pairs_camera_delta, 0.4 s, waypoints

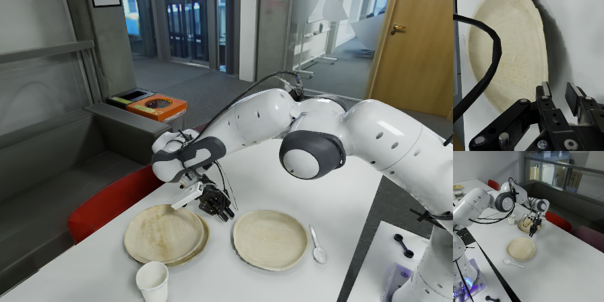R 5 221 949, 64 75 15, -67 46 58, 25. Camera 727, 0 -86 -51

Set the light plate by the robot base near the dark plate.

position x=+31 y=+28 z=-4 rotation rx=+0.5 ry=-2.8 rz=-1.1 grip=+1
